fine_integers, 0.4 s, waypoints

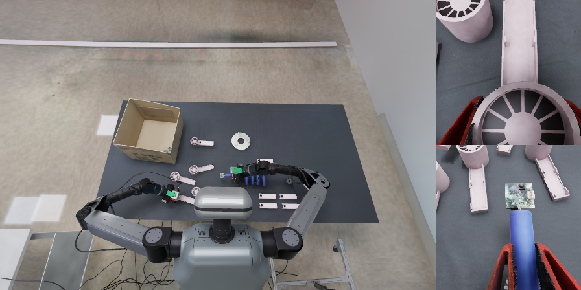R 345 -78 121, 0 71 -71, 100 0 0, 19. L 230 266 52, -14 -55 -82, -96 28 -2, 58. Camera 73 28 1246, 39 -2 -92, -1 -100 2
34532,-7834,12124,-17643,-17563,-7240,1877,22959,26607,5168,15680,-21033,5098,5755

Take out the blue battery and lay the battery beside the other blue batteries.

34532,-7827,12119,-17645,-17561,-7240,0,22183,26635,2220,15665,-20901,4944,2322
